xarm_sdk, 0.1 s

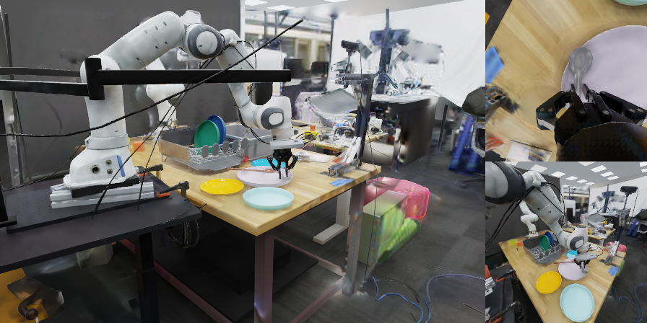R 679 -95 18, 6 -4 -100, -84 54 -7, 26. Camera -220 -1120 476, 53 80 -28, 83 -56 0
arm.set_servo_cartesian([678.6, -95.4, 17.7, -175.9, 0.1, -123.0])
arm.set_gripper_position(248)

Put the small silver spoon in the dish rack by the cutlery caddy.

arm.set_servo_cartesian([677.0, -95.6, 16.0, -176.0, 0.1, -123.0])
arm.set_gripper_position(1)
